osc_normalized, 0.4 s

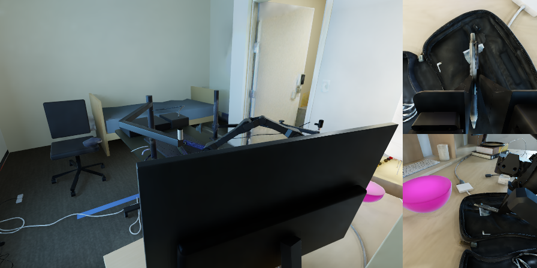R 458 352 36, 43 15 -89, 9 -99 -12, 9. Camera 876 -667 603, -76 55 -33, 59 81 0

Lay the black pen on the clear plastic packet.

[-0.009, -0.022, -0.012, 0.001, 0.048, 0.490, 0.89]
